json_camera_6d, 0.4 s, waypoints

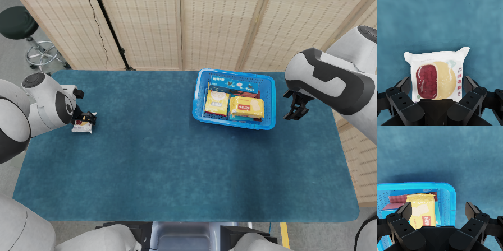R 354 -69 733, -12 39 91, -18 90 -40, 85. L -476 -11 921, 0 39 92, 100 4 -1, 85. Camera 866, 1 -39 -92
{"right": {"position": [0.354, -0.069, 0.733], "rotation": [0.976, 0.214, 0.041, -0.180, 0.897, -0.403], "gripper": 0.085}, "left": {"position": [-0.476, -0.011, 0.921], "rotation": [0.045, -0.918, 0.394, 0.999, 0.043, -0.014], "gripper": 0.085}}

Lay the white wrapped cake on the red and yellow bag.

{"right": {"position": [0.423, -0.013, 0.694], "rotation": [0.988, 0.151, -0.024, -0.149, 0.913, -0.380], "gripper": 0.085}, "left": {"position": [-0.477, -0.012, 0.924], "rotation": [0.045, -0.920, 0.390, 0.999, 0.044, -0.012], "gripper": 0.085}}
